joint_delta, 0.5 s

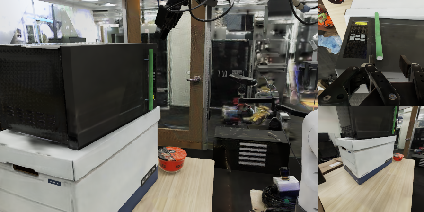R joints -3 -29 -11 -111 -4 110 -4, 475 -144 587, 45 -8 -89, 17 98 0, 46. Camera 276 673 589, 23 -94 -26, -97 -24 0

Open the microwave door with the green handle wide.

R501526494540510475483501
